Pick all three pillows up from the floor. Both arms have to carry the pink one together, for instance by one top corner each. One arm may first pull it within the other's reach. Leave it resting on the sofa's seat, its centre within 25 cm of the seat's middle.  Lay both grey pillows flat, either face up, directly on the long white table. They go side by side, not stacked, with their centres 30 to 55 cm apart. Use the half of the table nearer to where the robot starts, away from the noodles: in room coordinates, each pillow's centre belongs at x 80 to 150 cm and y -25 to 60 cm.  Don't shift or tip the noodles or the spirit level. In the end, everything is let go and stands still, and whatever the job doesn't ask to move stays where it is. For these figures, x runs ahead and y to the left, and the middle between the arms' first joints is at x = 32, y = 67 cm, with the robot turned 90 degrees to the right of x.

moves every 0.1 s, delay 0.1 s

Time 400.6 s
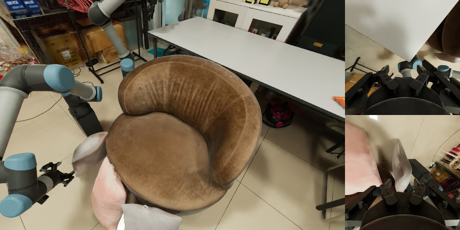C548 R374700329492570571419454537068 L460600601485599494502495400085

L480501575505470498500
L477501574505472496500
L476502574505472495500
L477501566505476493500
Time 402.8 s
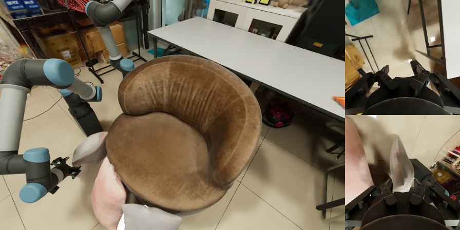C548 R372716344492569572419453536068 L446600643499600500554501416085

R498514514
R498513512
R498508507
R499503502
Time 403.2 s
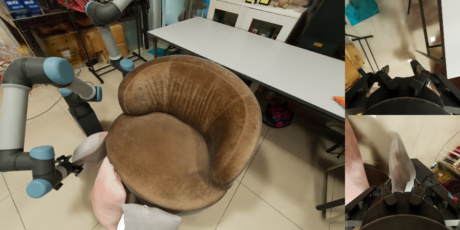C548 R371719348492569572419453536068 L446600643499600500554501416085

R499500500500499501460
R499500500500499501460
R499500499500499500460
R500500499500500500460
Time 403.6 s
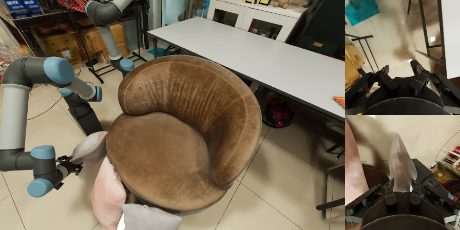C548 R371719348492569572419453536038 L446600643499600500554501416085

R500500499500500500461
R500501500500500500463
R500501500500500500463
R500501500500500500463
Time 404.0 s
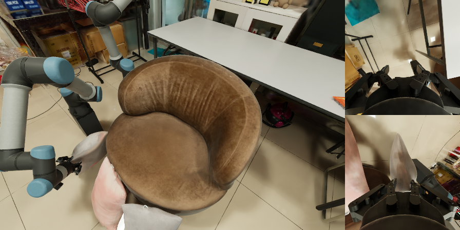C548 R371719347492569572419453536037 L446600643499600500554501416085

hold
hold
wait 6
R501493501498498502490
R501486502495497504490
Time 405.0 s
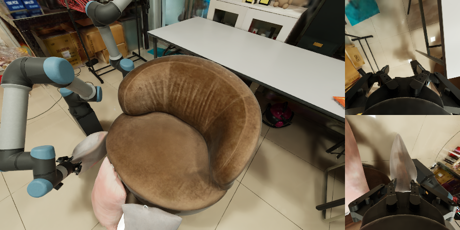C548 R371718348490570571420452536037 L446600643499600500554501416085

R502477503492495507490
R501473504491495507490
R502468505490493508490
R502465505490493508490
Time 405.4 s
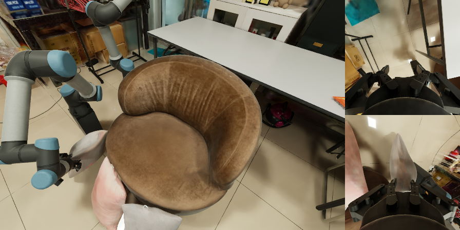C548 R371709349479576562422449535037 L446600643499600500554500416085

R503461506489492509490
R503459506489492508490
R504455508488492508490
R504452509487491507490
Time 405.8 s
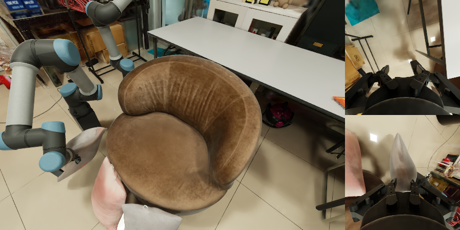C548 R372695351465581548423446535036 L446600643499600500554500416085

R505445511486491506490
R506441512486491505490
R508434515487492503490
R509431517487492501490
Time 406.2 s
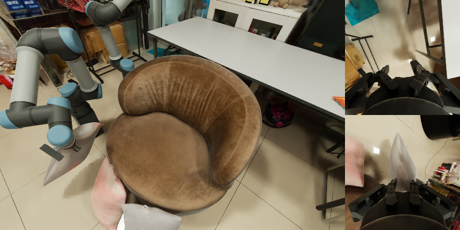C548 R375674355456585530422448535036 L446600643499600500554500416085

R510427520489492497490
R512426521490493495490
R513425523494494493490
R514426524495495491490
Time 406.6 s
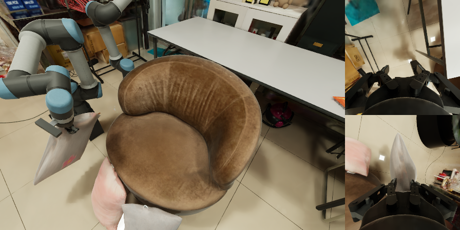C548 R379648362460590517417456534036 L446600643499600500554500416085

R514431524498495490490
R513437524498495490490
R511452519500496492490
R509462516499497494490
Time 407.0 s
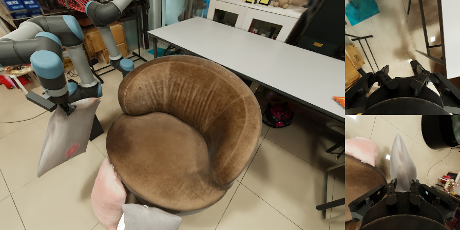C548 R383629369469594514411466530036 L446600643499600500554500416085

R505480509500499497490
R502489505
R500497502
R500498501
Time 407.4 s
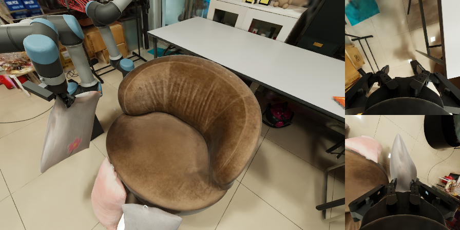C548 R384625371471595514410468529036 L446600643499600500554500416085

R500498501
R500498501
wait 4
R502490505499499498490
R505480509499498496490
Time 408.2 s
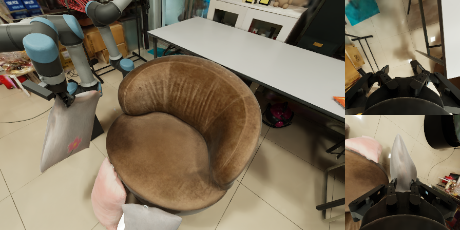C548 R384624372471595514410468529036 L446600643499600500554500416085

R510464516499497494490
R513455520499496493490
R517442527498495491490
R519436531497494490490
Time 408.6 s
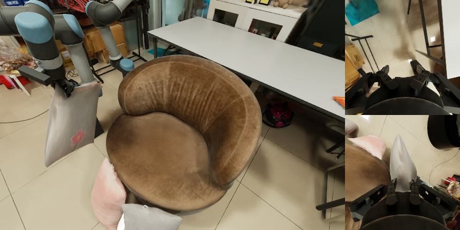C548 R389606380481597511406478525036 L446600643499600500554500416085

R522432535497494489490
R524433536497494488490
R526435537497494487490
R528436538497494486490
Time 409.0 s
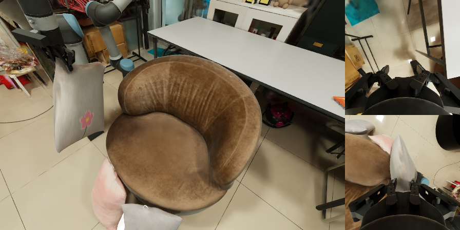C548 R398581393495600506402494518036 L446600643499600500554500416085

R529437539497494483490
R530438539497494480490
R532440541496495477490
R533441542495495475490
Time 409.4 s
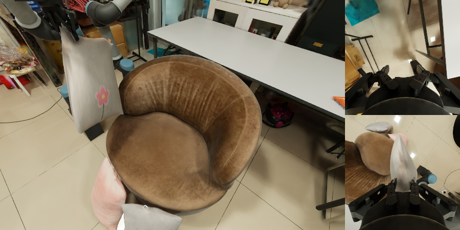C548 R407561406517599502402516512036 L446600643499600500554500416085

R535444545495496473490
R536446546495496473490
R540451550496497476490
R542453552497497479490
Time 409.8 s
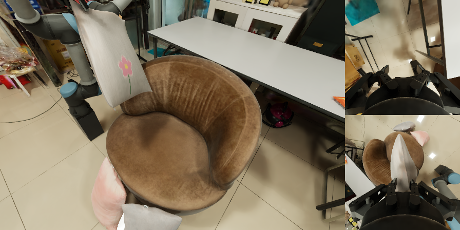C548 R422539425550586497414550505035 L446600643499600500554500416085

R547460554498497483490
R549464554499497485490
R555474554500497487490
R558481552501497489490
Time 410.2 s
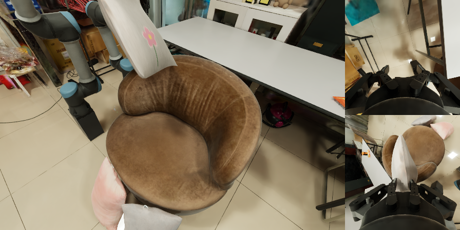C548 R437528443564576498424564502034 L446600643499600500554500416085

R565492546501496491490
R569498541501495493490
R574507534501495494490
R575511532502496495490
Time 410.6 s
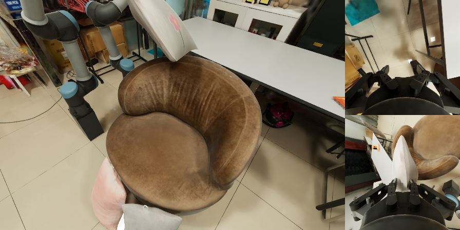C548 R464526460572569504431573498033 L446600643499600500554500416085

R576517527501496495490
R576519525501496495490
R576523522500496495490
R576524521501497495490
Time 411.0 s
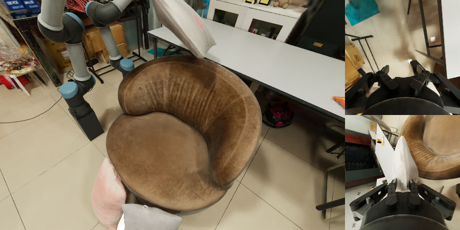C548 R488532468576565508436576496033 L446600643499600500554500416085

R575527519500497494490
R574528518500497493490
R569530516500497493490
R565530515500497493468
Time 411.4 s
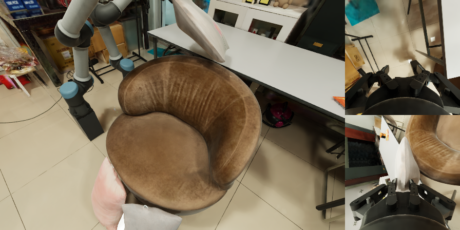C548 R514541475581558511442581494031 L446600643499600500554500416085

R559529513500498493469
R556529512500498493469
R550527510500499494490
R547526509499499494490
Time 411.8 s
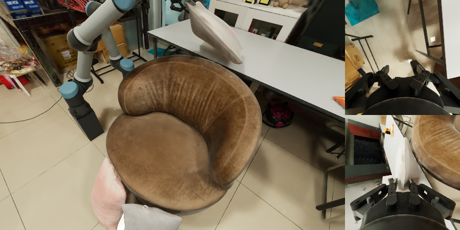C548 R535552480586550513451587492031 L446600643499600500554500416085

R543525509499499494490
R540524508500499494490
R535525510500500494490
R532526513500501493490
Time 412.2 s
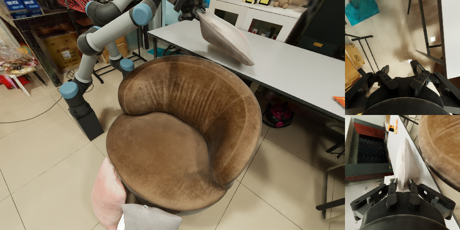C548 R548560483589543513458590491031 L446600643499600500554500416085

R529527515499501493490
R528527515500501493490
R527526514500501494490
R527525514500502494490
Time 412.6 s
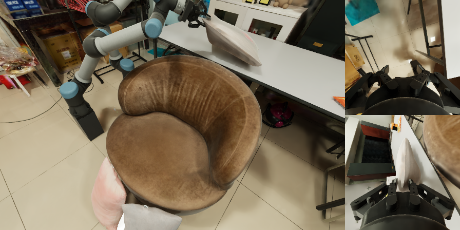C548 R557567488592536512465593491030 L446600643499600500554500416085

R526523513499502494490
R526522513500501494490
R524520513500501494490
R523519513500501494490
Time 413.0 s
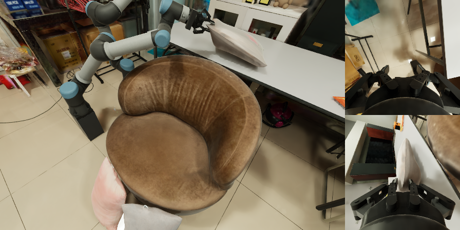C548 R566575493595528510472596492030 L446600643499600500554500416085

R520517511500501495490
R518515509500501496490
R511509505
R505505503
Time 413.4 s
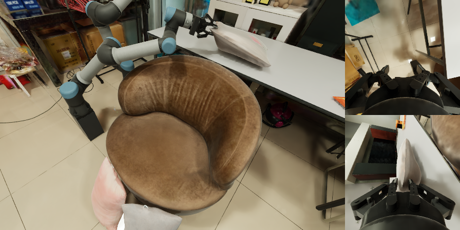C548 R571579496597524509476597492030 L446600643499600500554500416085

R501502501
R501502501
hold
R501506500500500499540
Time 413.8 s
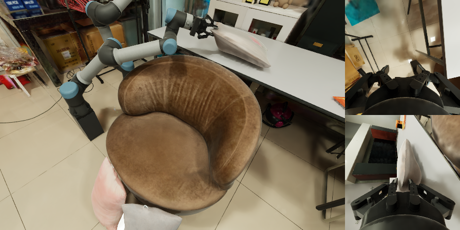C548 R572580496597524509476597492029 L446600643499600500554500416085

R501511500500500500540
R500514500500500500540
R499513500500500500540
R493512500500500500531
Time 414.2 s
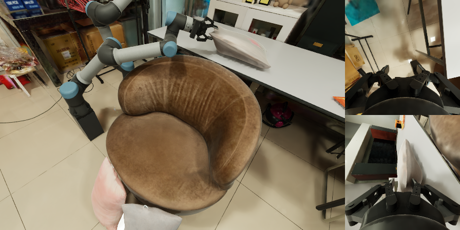C548 R572584496597524509477597492061 L446600643499600500554500416085

R487511500500500500519
R477506500500500500508
R471503500
R464498500
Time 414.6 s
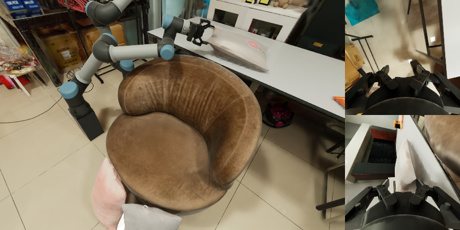C548 R565587496597524509477597492080 L446600643499600500554500416085

R461496500
R456491501
R453488501
R468490501
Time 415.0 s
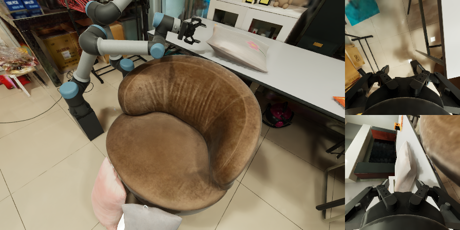C548 R548584496597524509477597492080 L446600643499600500554500416085

R486495500
hold
hold
R500503500
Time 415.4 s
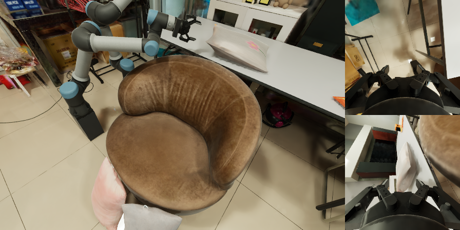C548 R547583496597524509477597492080 L446600643499600500554500416085

R500503500
hold
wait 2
R498504489496501502500
R497509478492501504500
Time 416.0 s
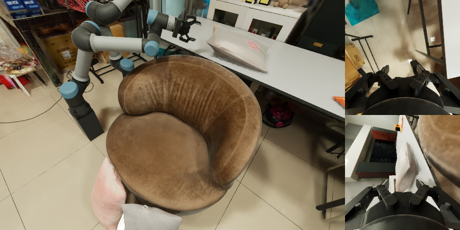C548 R547584496597524509477597491080 L446600643499600500554500416085

R493516460486502507500
R491520449482502508500
R486524437478502511500
R484526431477502512500
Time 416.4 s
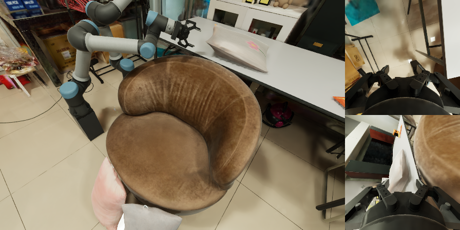C548 R543592476593537499465588469080 L446600643499600500554500416085

R481528428477501513500
R480529428477500513500
R478529429478499514500
R477529429479498514500
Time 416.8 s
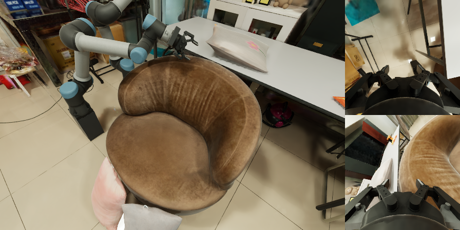C548 R537601454587548488453572448080 L446600643499600500554500416085

R476529430480498514500
R475529431481497514500
R473529432482497515500
R472529432482496515500
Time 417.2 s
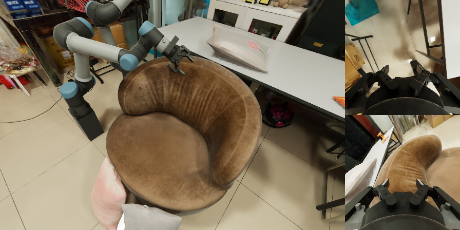C548 R528612430578559478444548432080 L446600643499600500554500416085

R471529433483495515500
R470529433484494515500
R468530433486494516500
R467530434486494516500
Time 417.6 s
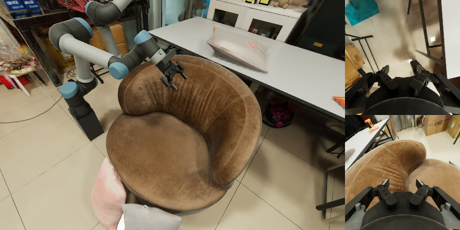C548 R517624403566569470443519420080 L446600643499600500554500416085

R466530435487494515500
R466530436487493515500
R465530436489493515500
R464530436489492515500
